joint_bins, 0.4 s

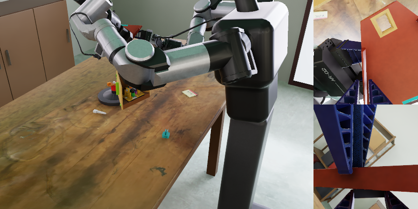R joints -85 -39 95 -119 39 83 -30, 478 69 333, 84 49 25, 12 -61 78, 36. L joints -70 67 -30 -81 125 82 -15, 433 101 347, 6 -78 -62, 93 -18 32, 13. Camera -241 1130 788, 40 -76 -51, -88 -47 0

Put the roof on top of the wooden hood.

128 128 128 128 128 128 128 0 119 137 133 144 136 148 132 33
